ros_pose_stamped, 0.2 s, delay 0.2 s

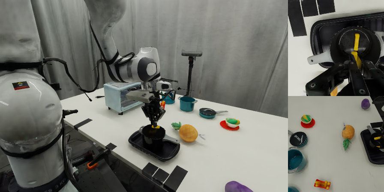R 427 46 128, 1 -12 -99, -11 99 -12, 10. Camera 29 -383 494, 58 73 -36, 78 -62 -1
pose: {position: {x: 0.4268, y: 0.0456, z: 0.1277}, orientation: {x: 0.055, y: -0.997, z: 0.062, w: 0.001}}
gripper: {position: 0.0099}

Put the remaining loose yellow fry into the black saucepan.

pose: {position: {x: 0.4210, y: 0.0460, z: 0.1290}, orientation: {x: 0.058, y: -0.996, z: 0.061, w: -0.004}}
gripper: {position: 0.0000}
